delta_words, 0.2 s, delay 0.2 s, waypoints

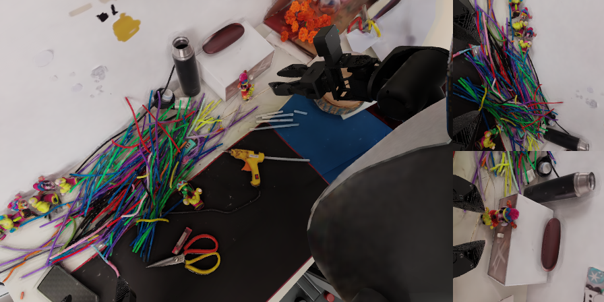R 142 619 423, -61 65 46, 61 1 79, 42. L -255 531 -94, -27 61 75, 94 1 34, 92. Camera 754, 0 95 31, 100 0 0

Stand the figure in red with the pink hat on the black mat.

R left 16 up 2 away 17 ccw 21 tipright 1 close 1
